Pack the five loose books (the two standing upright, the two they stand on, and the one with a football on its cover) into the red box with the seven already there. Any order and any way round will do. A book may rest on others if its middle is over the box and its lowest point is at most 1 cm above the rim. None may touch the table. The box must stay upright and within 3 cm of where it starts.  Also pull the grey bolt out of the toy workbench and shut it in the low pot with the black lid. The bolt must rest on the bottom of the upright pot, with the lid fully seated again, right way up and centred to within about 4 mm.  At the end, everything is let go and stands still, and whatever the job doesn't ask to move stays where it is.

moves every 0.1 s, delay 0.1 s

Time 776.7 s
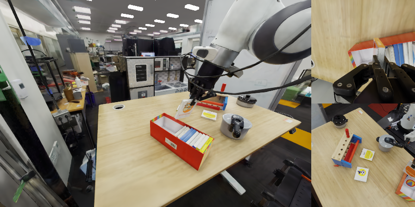C527 R543548353475595517549528417013e660450289

R465496506509489499490
R467494504509489498490
R469494502508490499490
R473494502507491499490
R478494502506493499490
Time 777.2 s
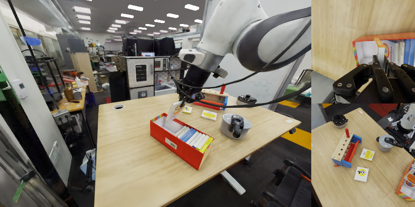C527 R533550353475595520560531426013e654452295

R481494503506493499490
R482494502506494499490
R483494502506494499490
R483494501506494499490
R485493501506495500490
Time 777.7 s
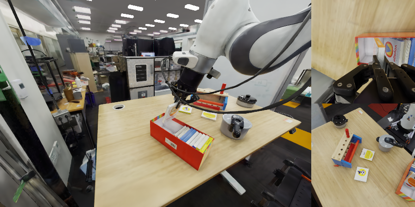C527 R529552353476595521565532431013e650454299

R487492501505496500490
R490491502505497501490
R492490502505498501490
R493489502505498501490
R493489501505498501490
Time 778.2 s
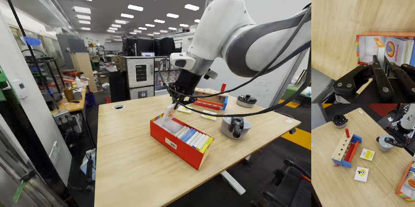C527 R527552353476595522568532434013e649455300

R494490501504499501490
R496493501
R499496501
R501499501
R502500501
